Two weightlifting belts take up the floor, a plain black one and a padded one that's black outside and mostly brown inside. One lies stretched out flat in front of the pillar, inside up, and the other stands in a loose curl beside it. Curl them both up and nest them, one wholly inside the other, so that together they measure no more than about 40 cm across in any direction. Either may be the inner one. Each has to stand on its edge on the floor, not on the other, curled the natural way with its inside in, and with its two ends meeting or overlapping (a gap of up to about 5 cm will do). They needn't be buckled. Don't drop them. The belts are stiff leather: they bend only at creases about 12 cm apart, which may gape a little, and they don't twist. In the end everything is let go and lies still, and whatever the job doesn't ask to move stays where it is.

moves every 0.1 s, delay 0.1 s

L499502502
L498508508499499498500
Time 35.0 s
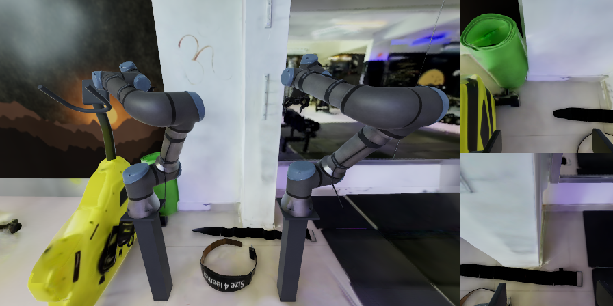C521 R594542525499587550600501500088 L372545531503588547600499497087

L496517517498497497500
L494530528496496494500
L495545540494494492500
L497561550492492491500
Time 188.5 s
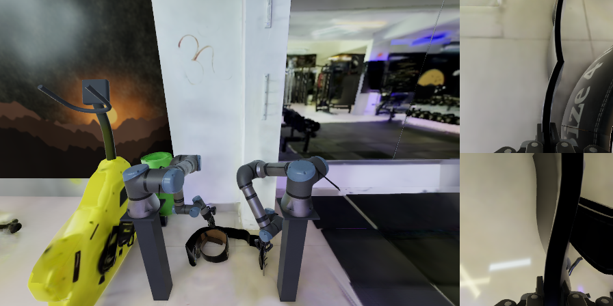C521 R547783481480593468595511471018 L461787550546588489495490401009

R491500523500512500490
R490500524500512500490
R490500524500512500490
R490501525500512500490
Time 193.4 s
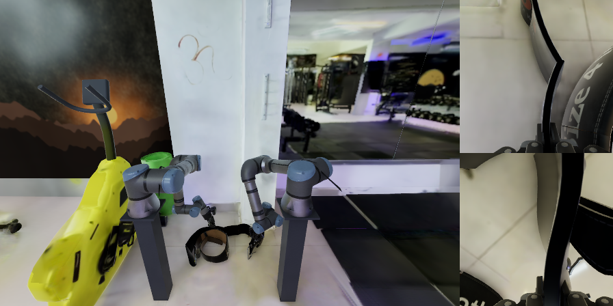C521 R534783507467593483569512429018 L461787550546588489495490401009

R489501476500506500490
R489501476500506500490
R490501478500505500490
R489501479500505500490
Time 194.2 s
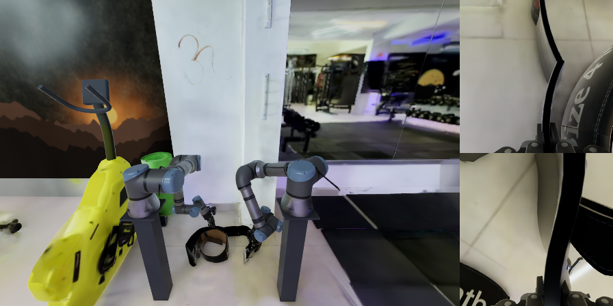C521 R528784498465593486562512423018 L461787550546588489495490401009

R486501478500506500490
R486501478500506500490
R488500481500505500490
R487500482500505500490
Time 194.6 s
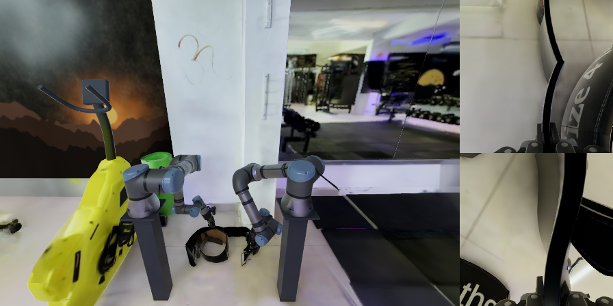C521 R524784493464592488558512420018 L461787550546588489495490401009

R486500482500505500490
R485500482500505500490
R484500482500505500490
R483500482500506500490
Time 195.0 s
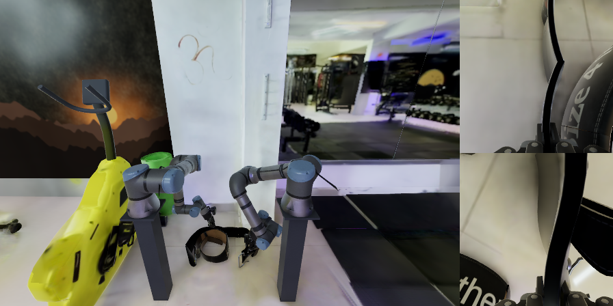C521 R520784489463592490554512417018 L461787550546588489495490401009

R483500482500506500490
R483501482500506500490
R485501484500505500490
R484501485500505500490
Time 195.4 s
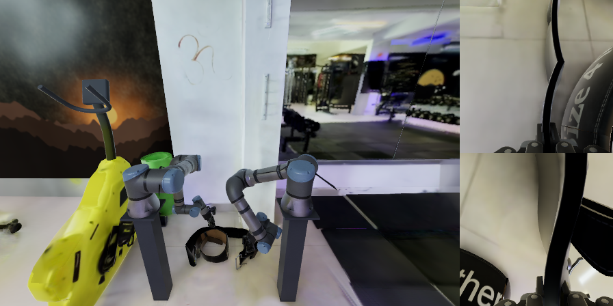C521 R516784485463592491550512414018 L461787550546588489495490401009

R483501485500505500490
R482500485499505500490
R481500485499505500490
R481500485500506500490
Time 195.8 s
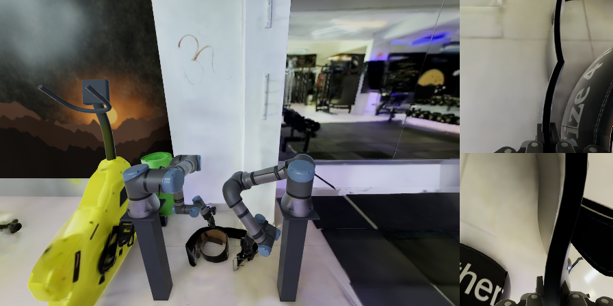C521 R511784482462592493546512412018 L461787550546588489495490401009

R480501486500506500490
R480501486500506500490
R482501488500505500490
R482501488500505500490
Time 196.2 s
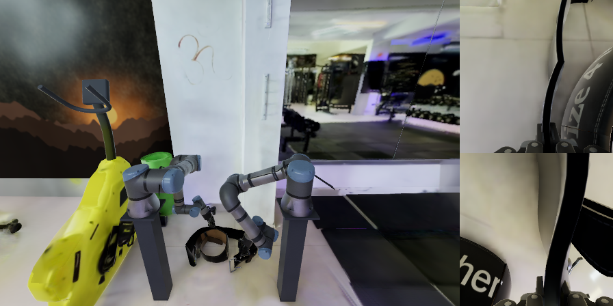C521 R507784479462592495542512410018 L461787550546588489495490401009

R482501489500505500490
R481501489500505500490
R480500489500505500490
R479500489500506500490
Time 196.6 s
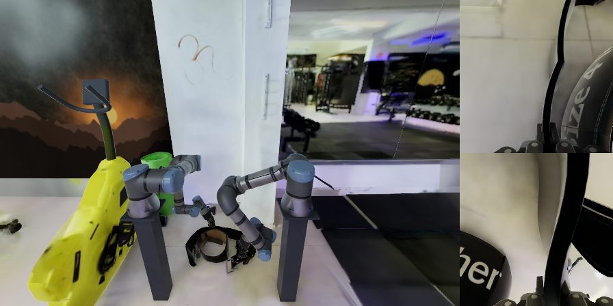C521 R502784477462592496538512408018 L461787550546588489495490401009

R478500489500506500490
R477500489500506500490
R479500491500505500490
R479500492500505500490
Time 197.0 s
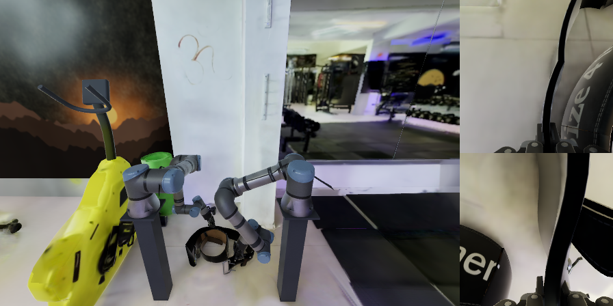C521 R497784474462592498533512406018 L461787550546588489495490401009

R479500492500505500490
R477500493500505500490
R476500493500505500490
R476500493500505500490
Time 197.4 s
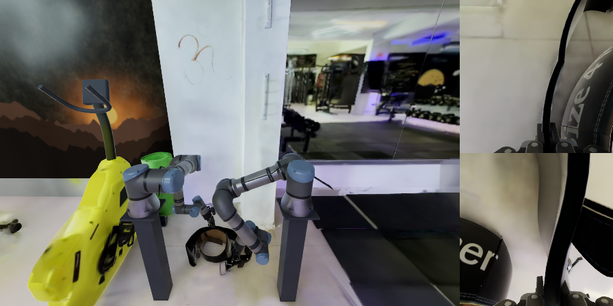C521 R492784473462592500529512405018 L461787550546588489495490401009

R476500493500506500490
R476500493500506500490
R479500494500505500490
R478500495500505500490
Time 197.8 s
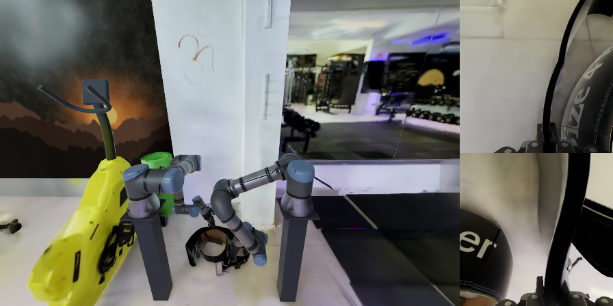C521 R486784471461592502523512403018 L461787550546588489495490401009

R478500496500505500490
R477500496500505500490
R476500496500505499490
R475500496500505499490
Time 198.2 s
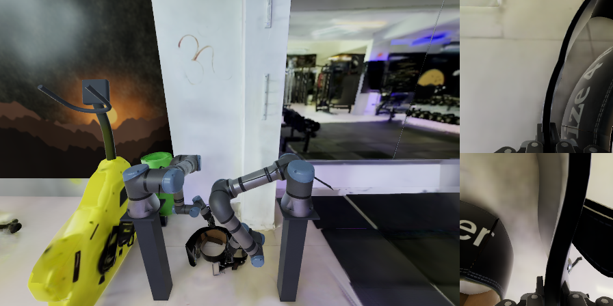C521 R481784470462592503520512403018 L461787550546588489495490401009

R475500497500506499490
R475500497500506500490
R478500497500505500490
R478500498500505500490
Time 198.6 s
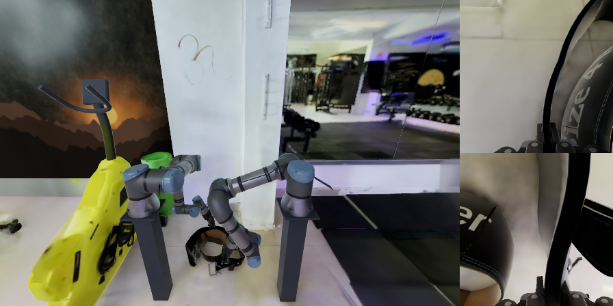C521 R475784470462592505515511402018 L461787550546588489495490401009

R478500499500505500490
R477500500501505500490
R476500500501505500490
R475500500501505500490
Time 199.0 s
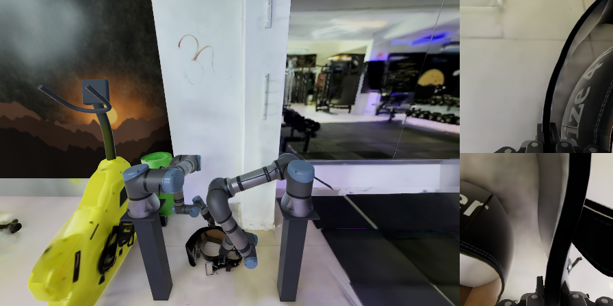C521 R470784469462592507510512401018 L461787550546588489495490401009

R475500501500506500490
R475500501500506500490
R477500501500505500490
R479499501500505500490
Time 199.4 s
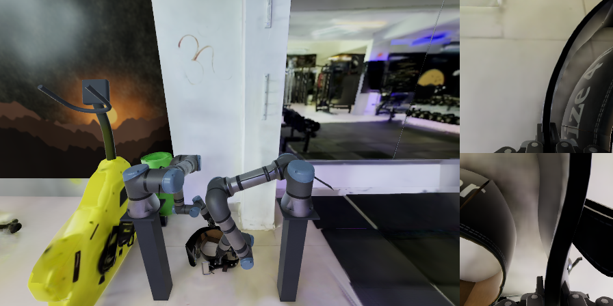C521 R464784470463592509505512401018 L461787550546588489495490401009

R481499501500504500490
R482499502500504500490
R484500502500503500490
R485500502500503500490
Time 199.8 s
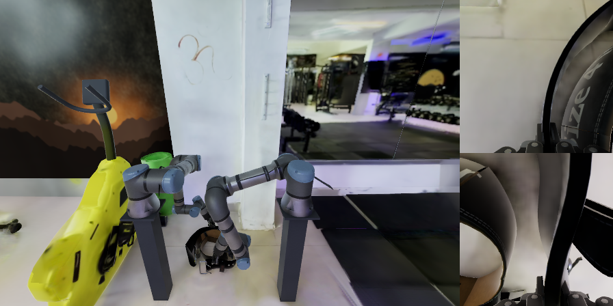C521 R460784470463592510502512401018 L461787550546588489495490401009

R486500502
R487500502500503500490
R489500502
R490500502
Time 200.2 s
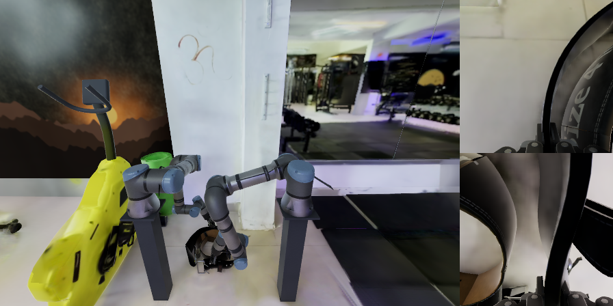C521 R457784471463592511500512401018 L461787550546588489495490401009

R491500502500502500490
R492500502
R493500502
R494500501501502500490
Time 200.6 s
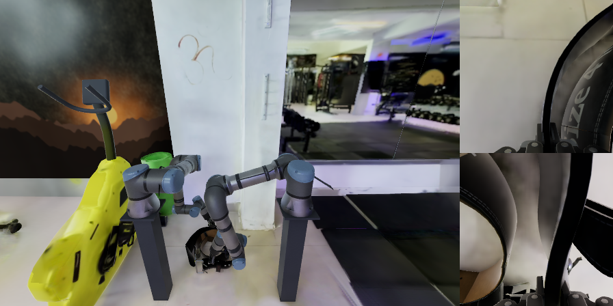C521 R455784471463592511498511401018 L461787550546588489495490401009

R494500501
R495499501
R495499500
R495499500
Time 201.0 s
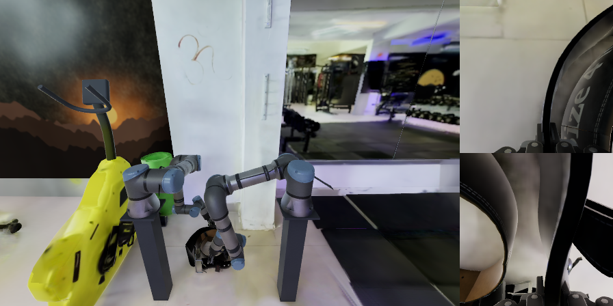C521 R454784472464592512497512401018 L461787550546588489495490401009

R495499500500501500490
R494499500
R495500501
R495500501
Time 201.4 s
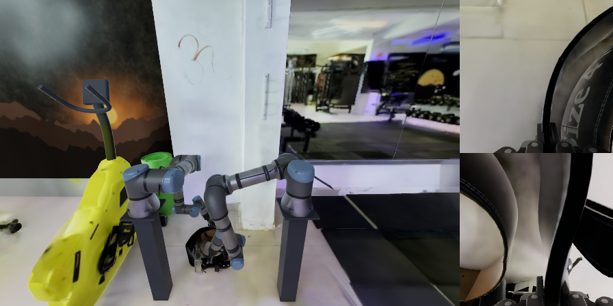C521 R453784472464592513496512401018 L461787550546588489495490401009

R495500501
R495500501500501500490
R495500501
R496500500
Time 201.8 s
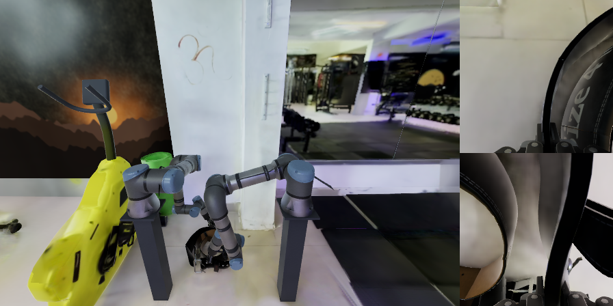C521 R451784472464592513495512401018 L461787550546588489495490401009

R497500500
hold
hold
hold
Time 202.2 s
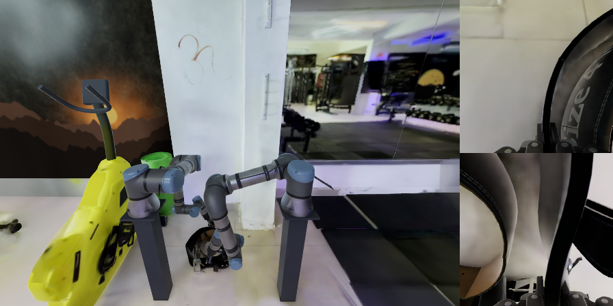C521 R451784472464592513495512401018 L461787550546588489495490401009

hold
R497500500
R495500501
R493500501
R493500501
R493500501
R494500502
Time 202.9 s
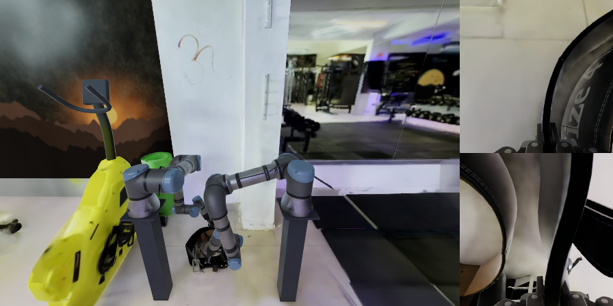C521 R449784472464592513495512401018 L461787550546588489495490401009

R494500502
R494500502
R494500501
R495500501
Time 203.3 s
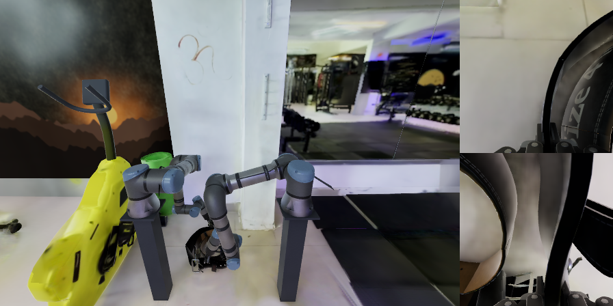C521 R447784472464592513495512401018 L461787550546588489495490401009

R495500501500499500490
R496500501
R496500501
R496500501
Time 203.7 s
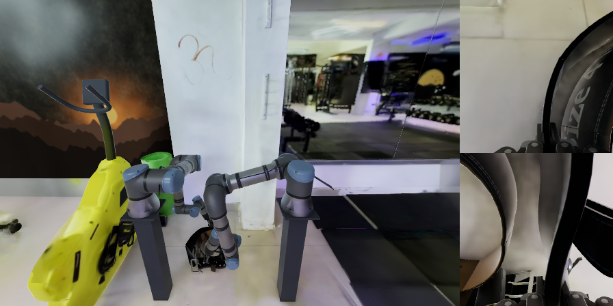C521 R446784473464592513495512401018 L461787550546588489495490401009

R497500501
R496500501
R496500501
R496500501
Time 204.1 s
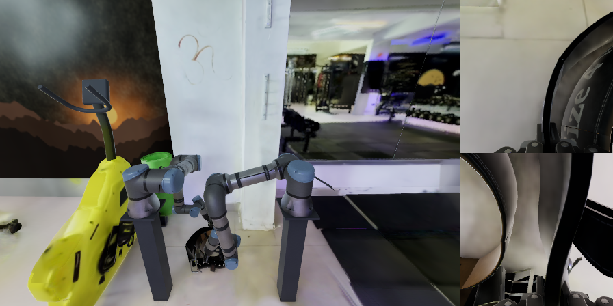C521 R445784473464592513496512401018 L461787550546588489495490401009

R496500501
R497500501
R498500501
hold
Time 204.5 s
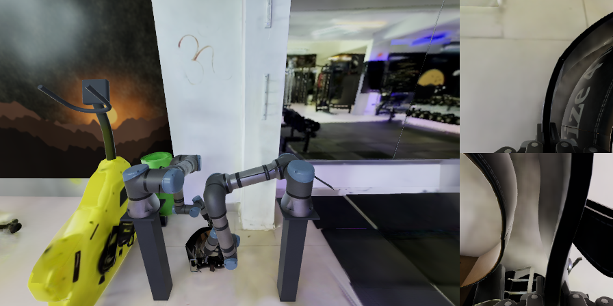C521 R444784473464592513496512401018 L461787550546588489495490401009

hold
hold
hold
R500500500500499500515 L500500500500500500516
R500500500500499500515 L500500500500500500516
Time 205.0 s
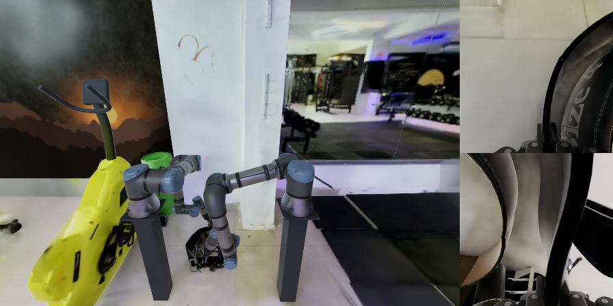C521 R444784473464592513496512401018 L461787550546588489495490401009

R500499500500499500515 L500499500500500500516
R500499500500500500515 L500499500500500500516
R500499500500500500511 L500499500500500500509
hold
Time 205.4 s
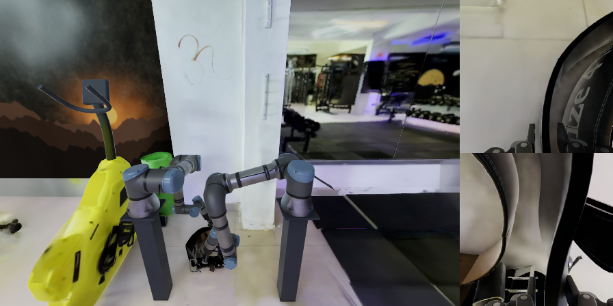C521 R444784473463592513496512401033 L461787550546588489495490401025

R506489498 L495489502
R510478497 L490479504
R518459494 L480461506
R524442491 L472447508
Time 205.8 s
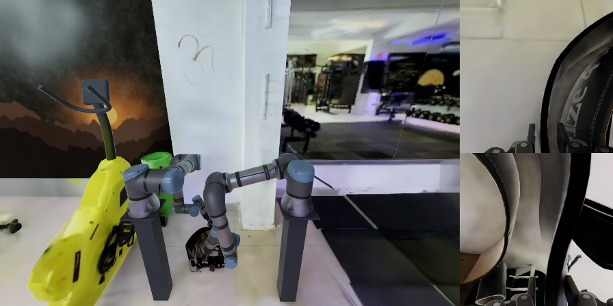C521 R445781473464592512496512401033 L460784550546588489495490401025

R524445493 L473452507
R522453495 L478461505
R519464497 L483473504
R516472499 L487481503
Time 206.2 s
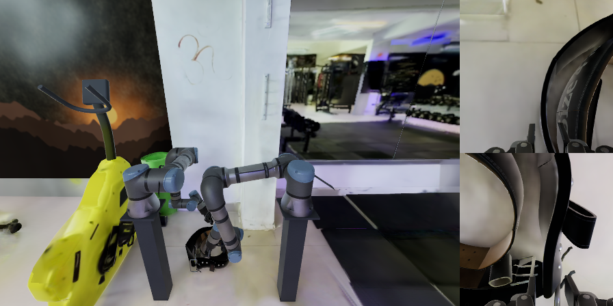C521 R451767471464592512496512401033 L453773551546588489495490401025

R515476500 L490485502
R514478500 L491487502
R513480500 L492489502
R515483502 L492490502
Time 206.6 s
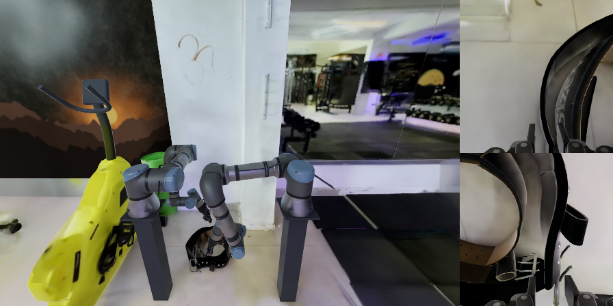C521 R455762471464592512496512401033 L451770552546588489495490401025

R517486505 L492491502
R519489507 L492491502
R520490509 L492491502
R521491509 L492490502
